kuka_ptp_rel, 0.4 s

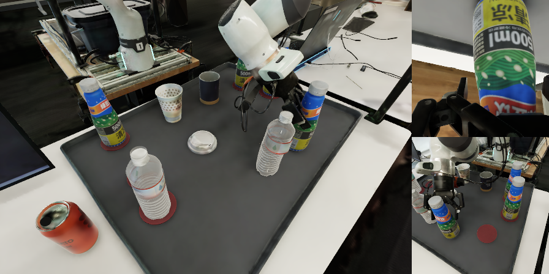R joints -6 44 22 -95 69 176 -95, 785 142 114, 59 37 -72, -54 84 0, 88. Camera 943 -350 477, -55 44 -71, 64 77 -1

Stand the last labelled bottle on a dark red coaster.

PTP_REL {A1 0.78, A2 -0.20, A3 -0.89, A4 -0.10, A5 -1.27, A6 -0.07, A7 1.80}
GRIP(48.5)
